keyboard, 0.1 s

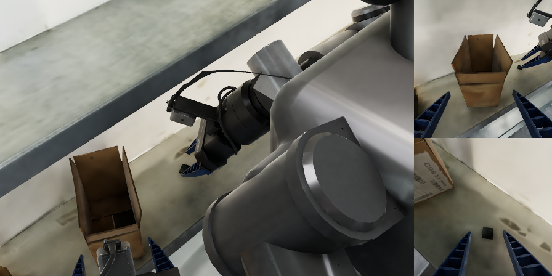R -34 756 569, -58 81 8, 13 0 99, 51. L -136 688 341, -27 27 92, 96 0 28, 100. Camera 788, 0 77 64, 100 0 0

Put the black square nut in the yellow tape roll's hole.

R> f2 x1
